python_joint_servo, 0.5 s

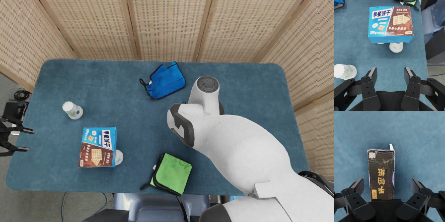R joints 29 26 -16 -125 11 150 -16, 546 -126 52, 1 -2 -100, -40 -92 2, 85. L joints 14 -6 31 -133 -20 106 95, 345 480 244, 3 -50 -87, -100 -7 1, 50. Camera 251 -3 873, 36 1 -93, 8 -100 2
right.servo_j([0.508, 0.459, -0.271, -2.179, 0.199, 2.614, -0.278])
right.gripper.move(0.085)
left.servo_j([0.249, -0.097, 0.534, -2.313, -0.356, 1.854, 1.654])
left.gripper.move(0.050)

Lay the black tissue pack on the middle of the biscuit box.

right.servo_j([0.464, 0.528, -0.223, -2.142, 0.246, 2.650, -0.314])
right.gripper.move(0.045)
